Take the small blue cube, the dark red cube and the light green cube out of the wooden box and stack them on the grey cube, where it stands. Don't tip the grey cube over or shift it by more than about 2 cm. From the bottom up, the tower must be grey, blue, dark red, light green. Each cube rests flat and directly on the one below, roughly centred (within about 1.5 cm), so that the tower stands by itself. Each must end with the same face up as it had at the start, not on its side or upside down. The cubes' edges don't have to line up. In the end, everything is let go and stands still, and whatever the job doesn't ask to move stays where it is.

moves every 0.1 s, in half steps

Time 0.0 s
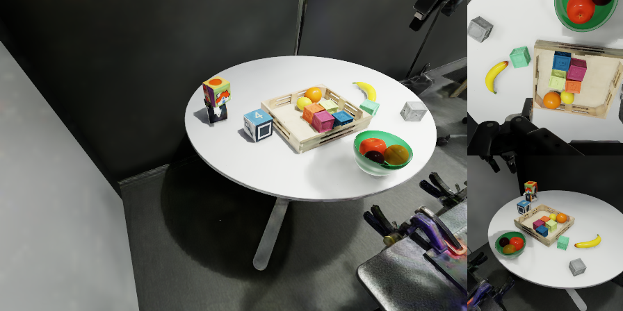C545 R602543382499595533411514457089e649455254

R498512505498500501488
R496526513496500500488
R492548524494502501492
R490564537491502500500
R488578547489504501500
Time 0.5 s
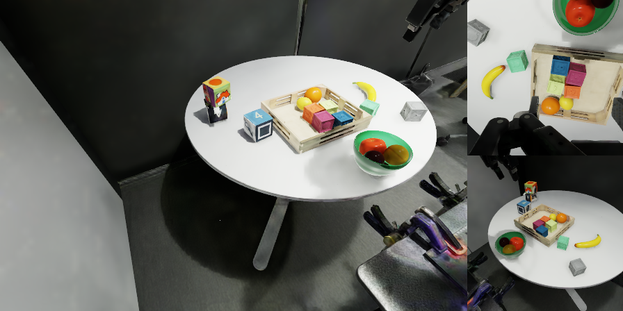C545 R601550384499596529411513456078e647454260

R487584554489506501500
R485574555489506501500
R484574557489506501500
R484574562489506501500
R485580564487506502500
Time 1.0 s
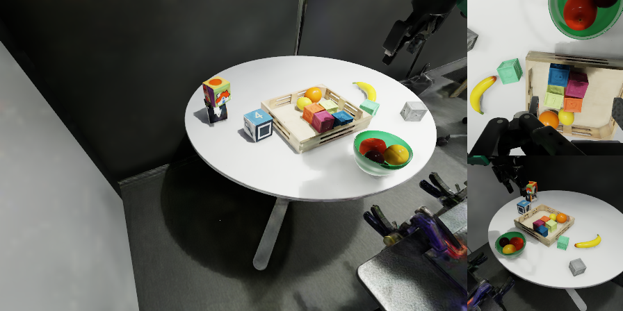C545 R599565390500597523410510457078e641452276

R489558553490506503500
R487560554492506502500
R488564556492504502500
R485572559490504503500
R490556550492504502500
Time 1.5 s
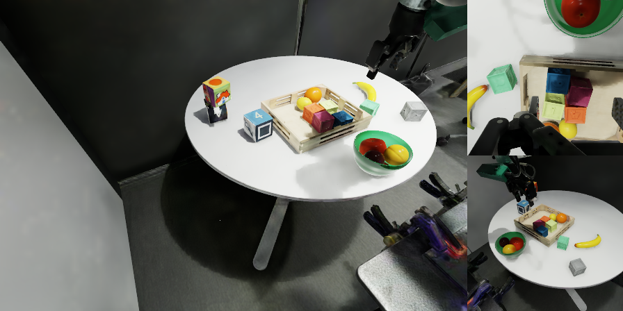C545 R597578396500599517409507459078e635454291

R491562552492504502500
R490566555492504502500
R489576557490504503500
R491558549492502502500
R491564552492500502500
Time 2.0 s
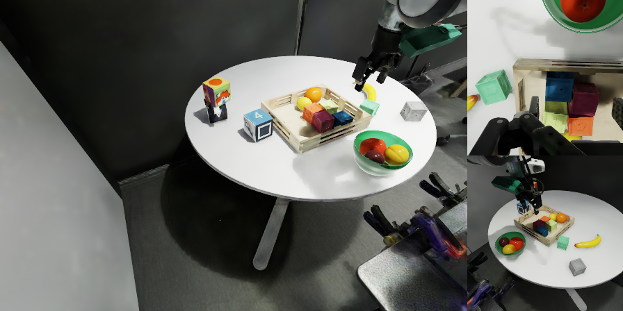C545 R596591402501599511408505461078e630459305

R491570552490500503500
R489578553490502503500
R489586553489502501500
R487584549490502503500
R487574545492502502500
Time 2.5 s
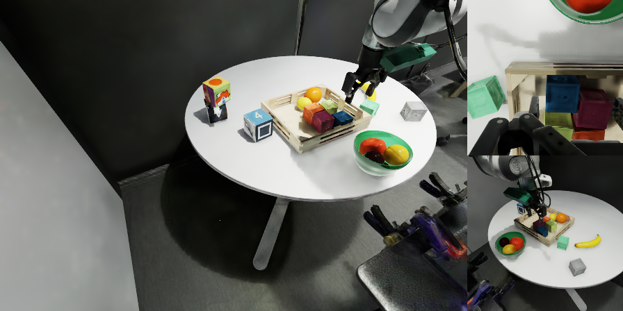C545 R595605407501600504407503463078e625466318

R490552539495500503500
R490540534
R492530529497500504500
R492526524
R493524522497500504500
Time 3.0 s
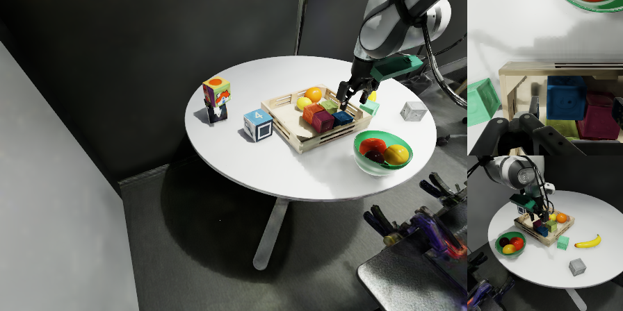C545 R594613410502600501407502463078e623471325

R492522520
R494514519
R493514517
R495514516
R495516516
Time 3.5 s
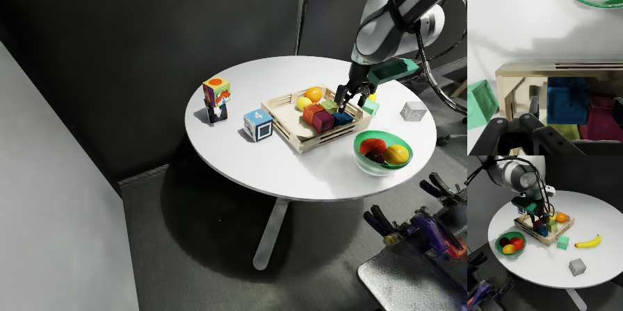C545 R594616411502600500407502464078e622473327

R494514514
R494510514
R494504514
R494500514
R494498514
